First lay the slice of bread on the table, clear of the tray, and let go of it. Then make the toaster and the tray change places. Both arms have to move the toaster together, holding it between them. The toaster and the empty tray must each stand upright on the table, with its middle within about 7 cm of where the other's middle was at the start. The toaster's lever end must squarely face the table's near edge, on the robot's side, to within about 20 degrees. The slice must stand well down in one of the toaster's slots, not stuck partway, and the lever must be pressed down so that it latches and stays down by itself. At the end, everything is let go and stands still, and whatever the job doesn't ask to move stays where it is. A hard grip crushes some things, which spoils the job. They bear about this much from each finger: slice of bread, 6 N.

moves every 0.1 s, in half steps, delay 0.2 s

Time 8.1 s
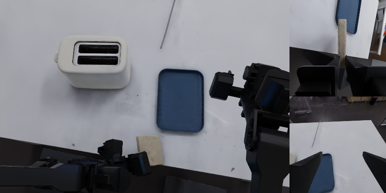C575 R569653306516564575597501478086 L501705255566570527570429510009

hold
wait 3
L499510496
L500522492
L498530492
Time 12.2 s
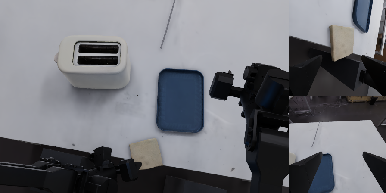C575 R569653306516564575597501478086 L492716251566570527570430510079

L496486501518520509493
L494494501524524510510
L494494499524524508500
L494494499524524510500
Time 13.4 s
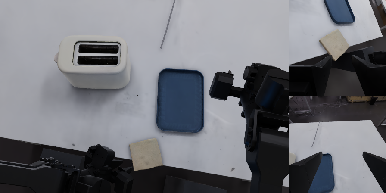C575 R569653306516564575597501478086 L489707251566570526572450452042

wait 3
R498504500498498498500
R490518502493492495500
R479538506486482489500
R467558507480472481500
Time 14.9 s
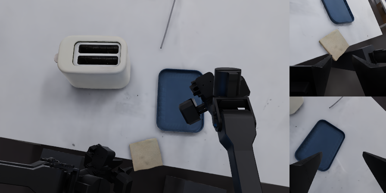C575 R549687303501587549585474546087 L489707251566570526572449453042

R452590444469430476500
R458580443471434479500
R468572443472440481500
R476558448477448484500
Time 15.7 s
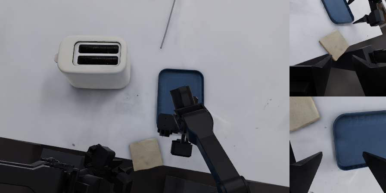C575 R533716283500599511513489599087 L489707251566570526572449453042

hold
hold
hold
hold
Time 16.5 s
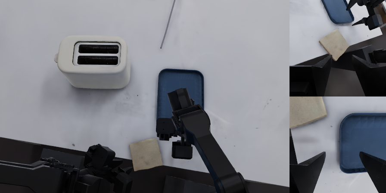C575 R533719281501600509508491599062 L489707251566570526572449453042

R502526500500498498505
R502522500
R502520500
R502512500
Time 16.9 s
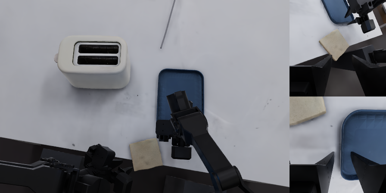C575 R533725281502600508507492599033 L489707251566570526572449453042

R500504500500500500467
R500500500500500500467
R500500500500500500481
hold
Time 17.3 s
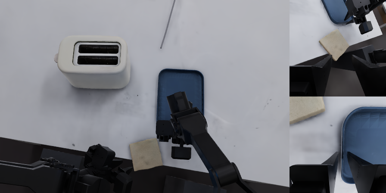C575 R533726281502600508507492599011 L489707251566570526572449453042

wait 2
R500466500
R502432498
R500448498
R502484498
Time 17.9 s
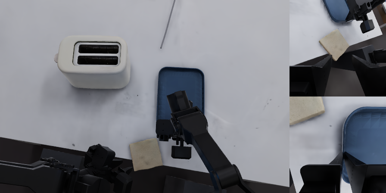C575 R533722281502600508507491599002 L489707251566570526572449453042

hold
hold
hold
R506498509500502500498
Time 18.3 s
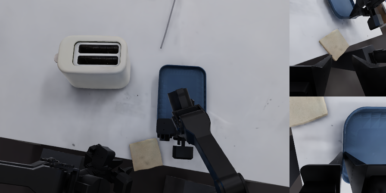C575 R533718281502600508507492599002 L489707251566570526572449453042

R525494536500510500498
R556488567502520500498
R587486589502528500498
R617488597500532500498
R643494594500534500498
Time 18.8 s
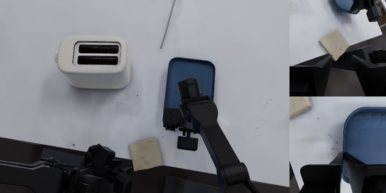C575 R541717290503600508516491598002 L489707251566570526572449453042

R656500578500534500498
R649504554500530500498
R627504532500524500498
R579504517500516500498
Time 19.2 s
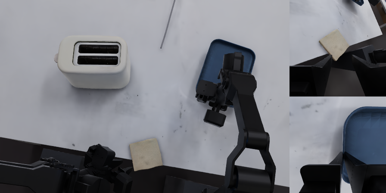C575 R569717307505600507538492592002 L489707251566570526572449453042

R532502506500506500498
R506500501
hold
hold
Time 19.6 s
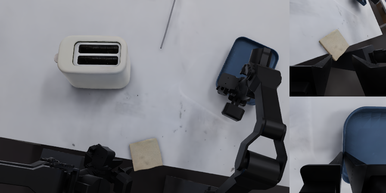C575 R583718310505600506547492588002 L489707251566570526572449453042

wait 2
R500510502
R500524500
R498530500
R500530500
R500528502
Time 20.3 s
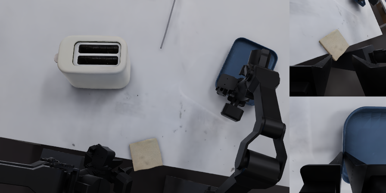C575 R583720310505600507546492588002 L489707251566570526572449453042

R500522500
R500514500
R500510500
R500506500500500500528
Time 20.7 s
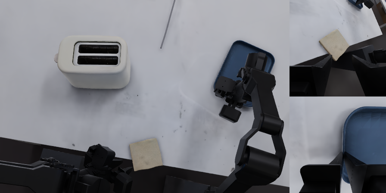C575 R583725310505600507546492588002 L489707251566570526572449453042

R500504498500500500528
R500500500500500500522
hold
hold
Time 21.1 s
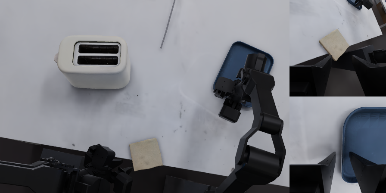C575 R583726310505600507546492588030 L489707251566570526572449453042

hold
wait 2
R500474500
R500448500
R500444500500500500470
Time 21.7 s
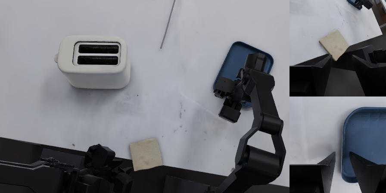C575 R583726310505600507546491588029 L489707251566570526572449453042

R499456496498500500470
R500476500500500500485
R500492498
hold
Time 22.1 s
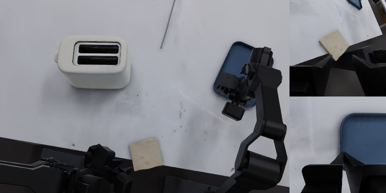C575 R583716310505600506546492588000 L489707251566570526572449453042

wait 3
R493498505
R473488519502500498500
R445476541506500497500
R413464556507502495500
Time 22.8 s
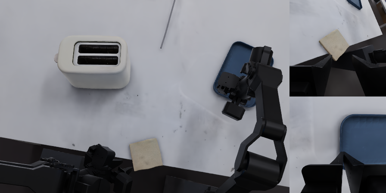C575 R581715311505600507546492588000 L489707251566570526572449453042

R384456563509502494500
R359450562511502496500
R337444554516502497500
R322440539516502499500
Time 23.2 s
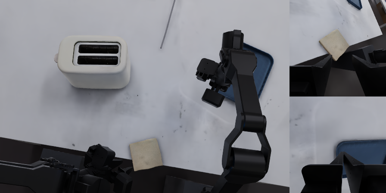C575 R563708322509599512546485588000 L489707251566570526572449453042

R314436520516502501500
R315438502517502505500
R326442485518502507500
R344450473516502507500
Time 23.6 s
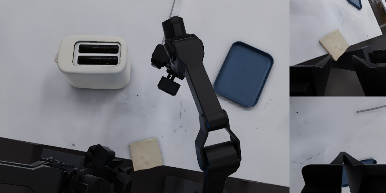C575 R527696329510597522547475585000 L489707251566570526572449453042

R373458468514502508500
R404468470509502506500
R445482480505500503500
R480492492
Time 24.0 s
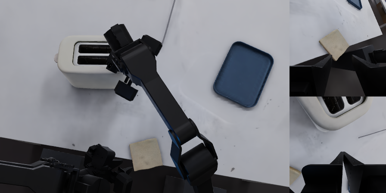C575 R498687324507594532549469582000 L489707251566570526572449453042

hold
hold
hold
hold
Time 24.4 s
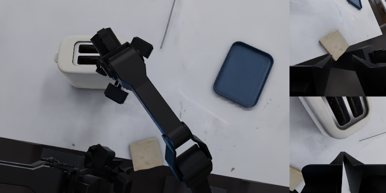C575 R493685322506594534549468581000 L489707251566570526572449453042

L501500504
L501496514504498501500
L499490527509496504500
L497484539513496506500
L494480552516496507500
L490476563518494509500
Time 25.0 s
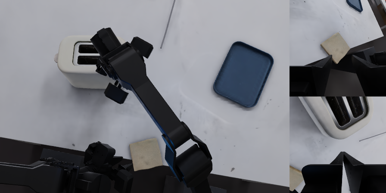C575 R493685322506594534549468581000 L488706255565570530574452452042

L483472571521494512500
L475468578523494516500
L465466584524492518500
L456464586524492520500
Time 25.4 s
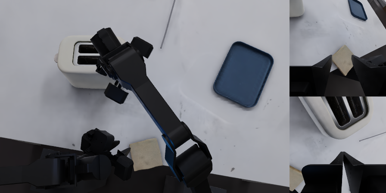C575 R493685322506594534549468581000 L486701268559570541579464450042

L447462586525492522500
L437460584523492526500
L429460577523490526500
L422460568522490528500
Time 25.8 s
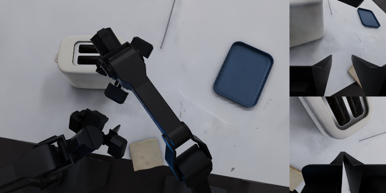C575 R493685322506594534549468581000 L477694285546569555585483450042

L416462559518492529500
L414460551516492529500
L414464541514492528500
L419466532512492528500
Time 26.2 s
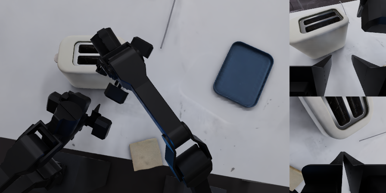C575 R493685322506594534549468581000 L461686299529568567589507455042

L421468524509492527500
L432472515507494525500
L441476510504494522500
L452482505503496518500
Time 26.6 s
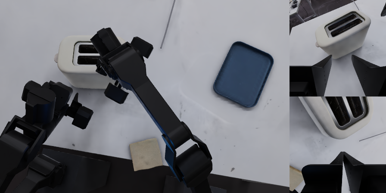C575 R493685322506594534549468581000 L443678305511567574588529461042

L464484503502496512500
L480490502501498506500
L494496499
hold
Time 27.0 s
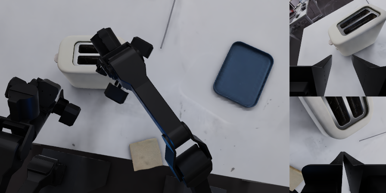C575 R493685322506594534549468581000 L436676306504566575586536464042

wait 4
L500500502
L501496504499504504500
L500492508496508511500
L500488512493512516500
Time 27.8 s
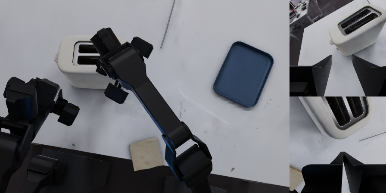C575 R493685322506594534549468581000 L435675306503566575586537464042

L501488518489516518500
L504484522488522521500
L503484526484526523500
L502482530482528524500
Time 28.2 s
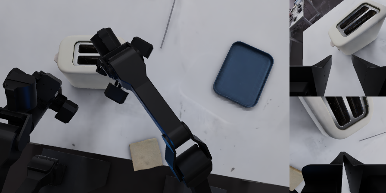C575 R493685322506594534549468581000 L435673309503571571577543454042

L501484536482532524500
L502488542483536526500
L501490547481538526500
L500492551480540524500
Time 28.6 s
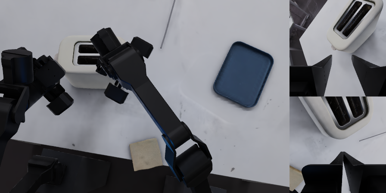C575 R493685322506594534549468581000 L436669315505579561558547434042

L496498554480542522500
L495504556481544520500
L491510557481544516500
L491514559482546514500
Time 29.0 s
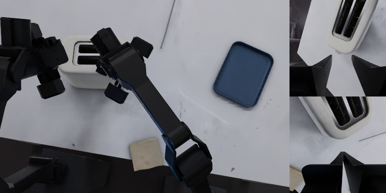C575 R493685322506594534549468581000 L435668326508588548528544415042

L491518557484546511500
L488524555485546509500
L486528552487544507500
L483532548489540504500
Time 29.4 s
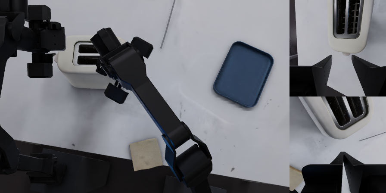C575 R493685322506594534549468581000 L433672339514594532492533406042

L484534544488538502500
L485534538490536500500
L486532533491532498500
L485530527493528497500
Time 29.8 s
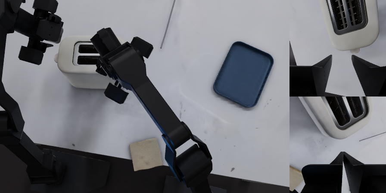C575 R493685322506594534549468581000 L431678347519596521469526408042

L488528523495524497500
L489522516498518498500
L492518512498512498500
L495510507500508498500
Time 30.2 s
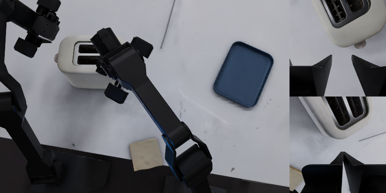C575 R493685322506594534549468581000 L428684352525596513453524415042

L498506502
hold
hold
hold
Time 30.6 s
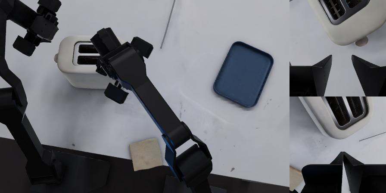C575 R493685322506594534549468581000 L427685353526596511449524417042

hold
R494510503500500502500 L502510500
R493524507501500504500 L508520498498500498500
R493526507 L507524497
R494524509503498504500 L507524497497500496500
R494524509 L507526497497500496500
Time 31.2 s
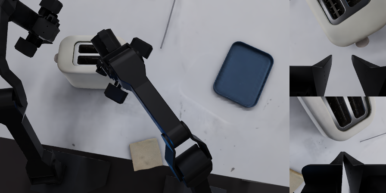C575 R492688323505594534549468581000 L428688353527596510449523417042

R493526507 L507524497
R493524507501498504500 L507524497497500496500
R493526507 L509524496
R495524507 L507522497497502496500
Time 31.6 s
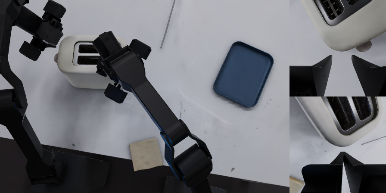C575 R491693325503593536549468581000 L429693352529595509450523417042

R489512506503498504500 L513514493497502496500
R483502507503498506500 L519504492497502494500
R480498504 L521502492
R480492502 L519500492
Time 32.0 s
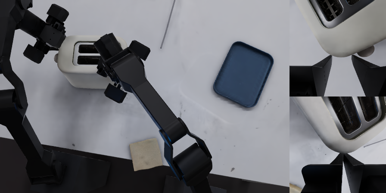C575 R490696326501593537549468581000 L432696351531595507450523417042

R478490500 L523500491
R476488501 L525500493
R478488502 L523500493
R480484502503496506500 L519494494
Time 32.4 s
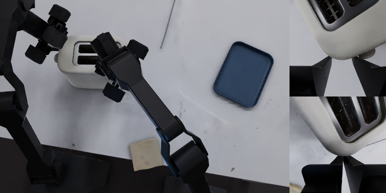C575 R489696326504593535549467581000 L432696351529595509450523417043

R482476501503496506500 L520488496497502494500
R482468500501496506500 L520478496499502494500
R479464498503496506500 L520470496499502494500
R481462498503498506500 L520464496499502494500
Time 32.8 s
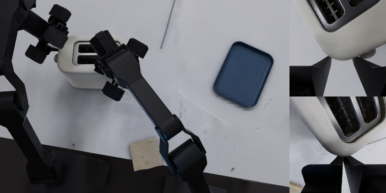C575 R490694327505594535549467580000 L432695351528596508450522416044

R481462496501496506500 L520462496499502494500
R481472498503496506500 L519476494499502494500
R482486500503496506500 L518490497499502494500
R481494498501496506500 L518496497499504494500
